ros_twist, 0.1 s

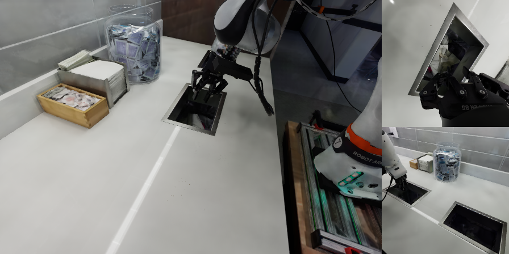R 501 -70 35, 25 17 -95, 80 53 30, 44. Camera 381 508 410, 18 -73 -67, -94 -32 11

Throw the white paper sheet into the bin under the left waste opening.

twist: {linear: {x: -0.003, y: -0.001, z: 0.144}, angular: {x: 0.01, y: -0.02, z: 0.01}}
gripper: {position: 0.084}
